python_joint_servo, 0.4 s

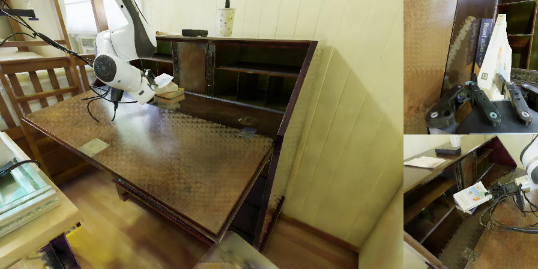R joints -11 21 -2 -140 135 129 -74, 581 -25 42, 82 37 -43, 39 17 90, 39. Camera -9 -693 285, 72 50 -47, 57 -82 1
arm.servo_j([-0.195, 0.365, -0.038, -2.436, 2.353, 2.249, -1.299])
arm.gripper.move(0.039)

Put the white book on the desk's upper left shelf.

arm.servo_j([-0.198, 0.350, -0.039, -2.444, 2.347, 2.246, -1.293])
arm.gripper.move(0.000)
